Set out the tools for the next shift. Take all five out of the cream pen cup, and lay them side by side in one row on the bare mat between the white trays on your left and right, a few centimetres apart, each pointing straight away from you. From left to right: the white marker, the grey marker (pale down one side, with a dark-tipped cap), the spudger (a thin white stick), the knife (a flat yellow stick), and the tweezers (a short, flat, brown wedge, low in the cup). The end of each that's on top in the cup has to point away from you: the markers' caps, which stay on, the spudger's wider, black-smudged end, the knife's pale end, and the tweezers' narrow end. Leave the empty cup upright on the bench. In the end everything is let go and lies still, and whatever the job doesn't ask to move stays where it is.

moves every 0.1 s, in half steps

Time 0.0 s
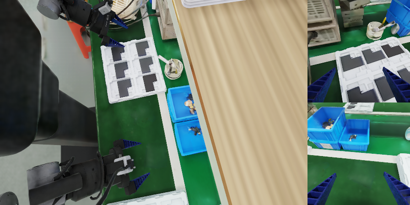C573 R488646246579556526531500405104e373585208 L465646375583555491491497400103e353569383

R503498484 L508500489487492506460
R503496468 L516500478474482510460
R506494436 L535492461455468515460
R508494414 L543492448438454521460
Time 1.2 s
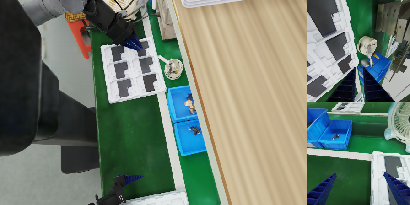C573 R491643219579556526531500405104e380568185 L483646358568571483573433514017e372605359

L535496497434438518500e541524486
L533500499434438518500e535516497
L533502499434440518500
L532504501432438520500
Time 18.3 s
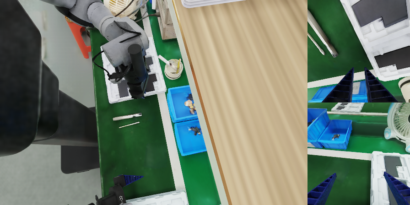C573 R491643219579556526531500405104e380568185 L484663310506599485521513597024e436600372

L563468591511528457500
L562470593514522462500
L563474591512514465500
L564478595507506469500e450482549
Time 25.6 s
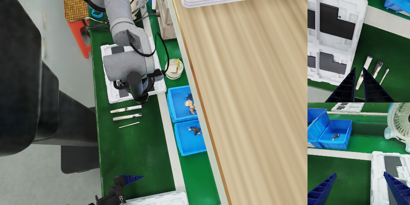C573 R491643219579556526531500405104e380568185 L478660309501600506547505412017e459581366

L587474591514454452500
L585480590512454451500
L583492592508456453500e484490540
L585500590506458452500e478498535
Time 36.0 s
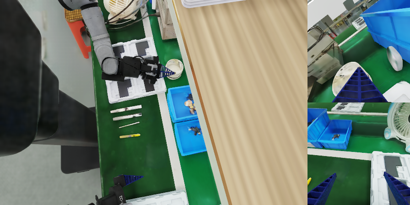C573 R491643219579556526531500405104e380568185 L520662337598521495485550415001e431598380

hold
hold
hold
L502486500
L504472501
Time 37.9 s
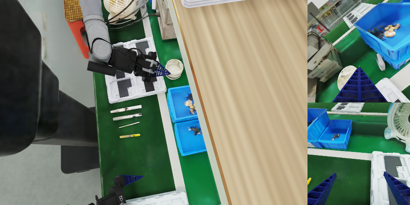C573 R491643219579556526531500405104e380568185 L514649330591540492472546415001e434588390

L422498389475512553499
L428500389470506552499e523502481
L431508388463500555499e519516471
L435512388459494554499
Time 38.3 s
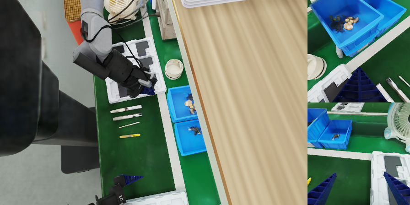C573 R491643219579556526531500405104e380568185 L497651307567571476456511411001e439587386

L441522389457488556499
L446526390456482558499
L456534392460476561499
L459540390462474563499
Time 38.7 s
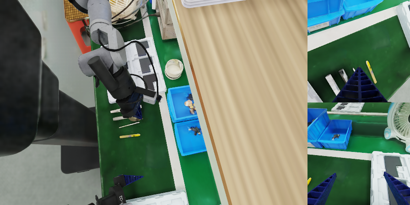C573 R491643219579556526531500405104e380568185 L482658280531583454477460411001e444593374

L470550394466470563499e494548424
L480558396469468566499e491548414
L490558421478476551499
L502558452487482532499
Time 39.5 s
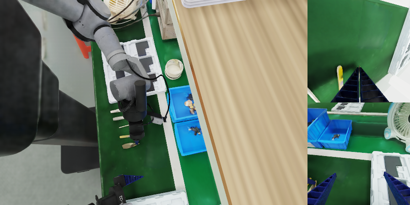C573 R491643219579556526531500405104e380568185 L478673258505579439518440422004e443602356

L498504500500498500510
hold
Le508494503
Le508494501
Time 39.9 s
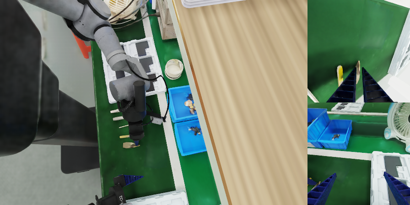C573 R491643219579556526531500405104e380568185 L478673258505579439519440423014e443602356

hold
hold
hold
hold
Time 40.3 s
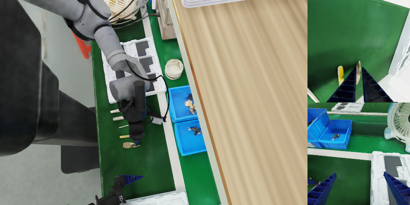C573 R491643219579556526531500405104e380569186 L478674258505579440518440422014e443601357

R494506511499502508460 L499490506
R488514522497504516460 L496480512
R483520546498508528460 L492464537
R472530560496512540470 L489454557
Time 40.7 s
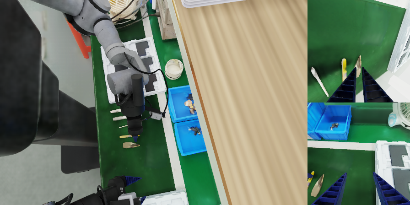C573 R486649224568571519526502403053e382577190 L476668264505580440518440422014e442600363

R472528573496512540483 L483458582
R474528575495512542494 L476462598
R472530577495512544500 L477464608
R476530577495512542500 L477462606
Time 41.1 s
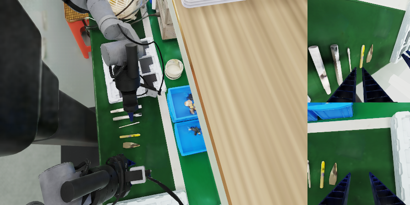C573 R478657237542590509514503401042e397598200 L472661285505580440518440422014e436593382

R472534577495512544500 L478464604
R470536574495512544500 L480466600e444456572
R471536570495512542500 L484476574e456468550
R469536566493512543500e695480444 L490484553
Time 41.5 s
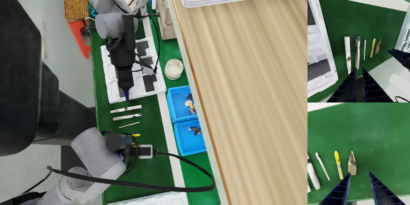C573 R470665253510599504501504400042e421609209 L468655304505580440518440422014e427585395

R482528538491504533500e651474465 L494490523
R492518523493500519500 L501496506
R494510513496502510500
R499502508e516496501
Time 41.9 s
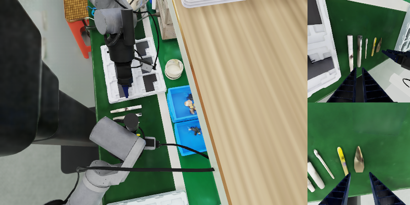C573 R467668257497600500499500400042e438606206 L468654306505580440518440422014e425583397

Re511496496
hold
hold
hold
R502506500
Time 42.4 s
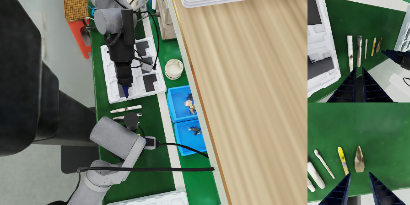C573 R468668258497600500499500400042e440606205 L468654305505579440518440422014e425583397

R500510500
R500512498e519484481
R500512498e528480476
R503510496498498498500
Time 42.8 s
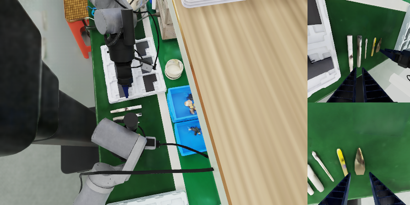C573 R468670258497600500499500400042e443603203 L468654305505579440518440422014e425583397

R500512500
R500510500e521484485
R498510500e525480482
R503510496500498498500
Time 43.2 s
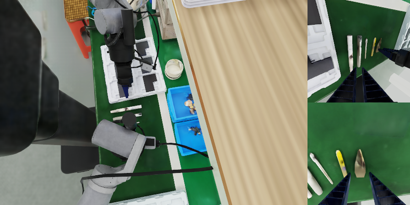C573 R468672258498600500499500400042e446601201 L468654305505579439518440422014e425583397

R500512498
R498508498
R496508497e520486491
R498510500e524484490
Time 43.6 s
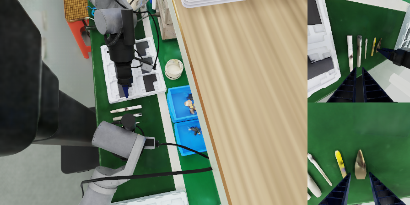C573 R467674258497600501499501400042e447600200 L468654305505579439518440422014e425583397

R503506496
R498504500
R500504500
R500504500e515490494
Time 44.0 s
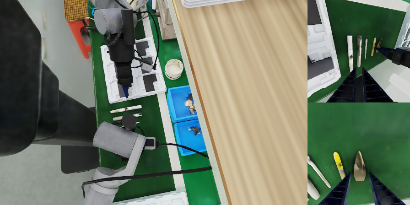C573 R468675258498600501499501400042e449599199 L468654305505579440518440422014e425583397

R500504500e519486495
R500504498
R498504500
R500504500
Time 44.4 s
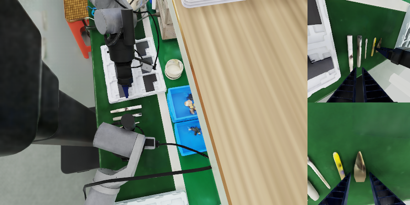C573 R468676257498600500499500400042e451597198 L468654305505579440518440422014e425583397

R502504500
R500504500e512492498
R500504500e515490496
R500500500
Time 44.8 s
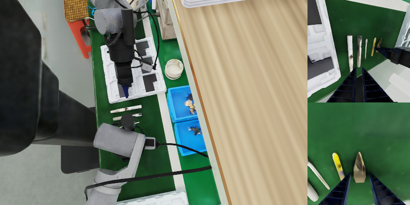C573 R468676257498600500500500400042e453596198 L468654305505579440518440422014e425583397

hold
R500498500
hold
R500498500500500500460
R500498500500500500460
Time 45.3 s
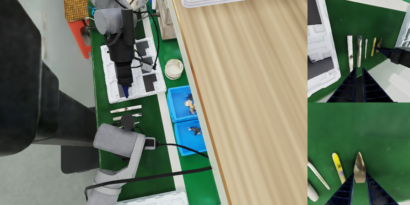C573 R468676257498600500499500400026e453596198 L468654305505579440518440422014e425583397

R500498500500500500474
R500500500500500500477
R500500500500500500477
R500500500500500500477
R498498500500494500490
R498494498500488500490
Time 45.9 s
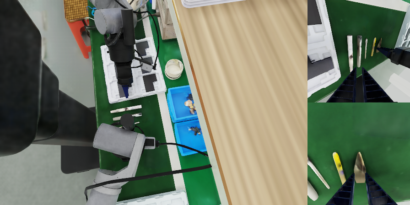C573 R468676257498600500502500400024e453596198 L468654305505579440518440422014e425583397

R499496496500480500490
R501498496500476500490
R498502498500482500490
R500504500500490500490
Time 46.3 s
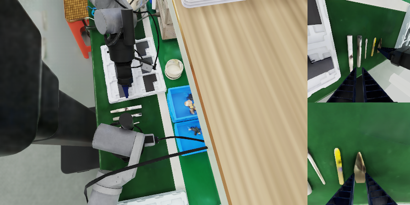C573 R467676256497600500515500401024e455594197 L468654305505579440518440422014e425583397

R500504500500496500514e512492498
R502502500500500500513e512490498
R500502498500500500511
hold
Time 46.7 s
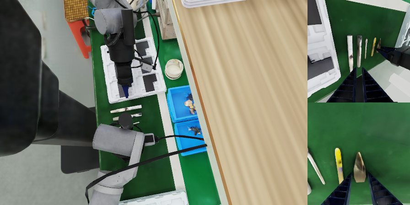C573 R468676257498600500517500401036e456593197 L468654305505579440518440422014e425583397

hold
hold
R500488498
R500476498
R511456481511500498500
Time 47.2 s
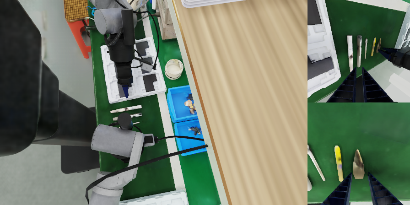C573 R468672255497600501517502401036e455590194 L468654305505579440518440422014e425583397

R520442465519500493500
R526440437528502490500
R528440427538500490500
R527456433528502492500
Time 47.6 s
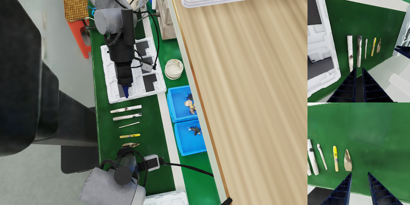C573 R473661243503597523518522404036e447571175 L468654305505579440518440422014e425583397

R517470454517504495500
R507486479509502497500
R502498490
hold
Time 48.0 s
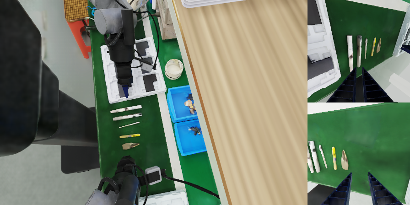C573 R475658239506596528517527405036e444561170 L468654305505579440518440422014e425583397

hold
hold
hold
hold
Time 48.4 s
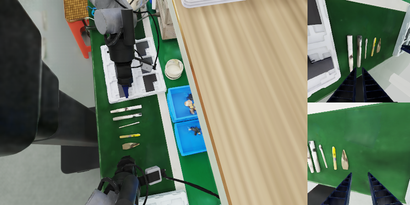C573 R475658239505596528517527405036e444561170 L468654305505579440518440422014e425583397

hold
hold
hold
hold
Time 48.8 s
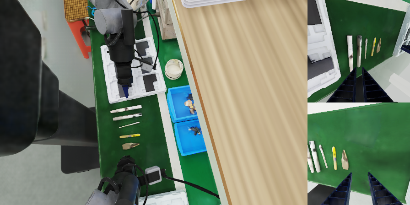C573 R475658239505596528517527405036e444561170 L468654305505579440518440422014e425583397

hold
hold
hold
hold
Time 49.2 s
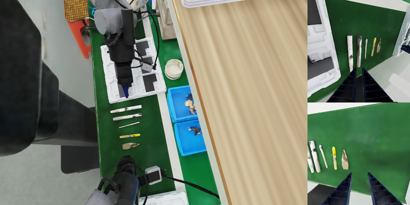C573 R475658239505596528517527405036e444561170 L468654305505579440518440422014e425583397

done
